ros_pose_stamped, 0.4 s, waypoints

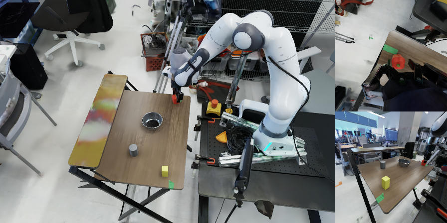R 510 -241 47, -1 3 -100, -45 89 3, 66. Camera 403 809 1174, 10 -63 -77, -99 -16 1
pose: {position: {x: 0.5096, y: -0.2410, z: 0.0468}, orientation: {x: 0.232, y: -0.973, z: -0.014, w: 0.000}}
gripper: {position: 0.0664}

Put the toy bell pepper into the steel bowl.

pose: {position: {x: 0.5134, y: -0.2422, z: 0.0410}, orientation: {x: 0.223, y: -0.975, z: -0.001, w: 0.001}}
gripper: {position: 0.0659}
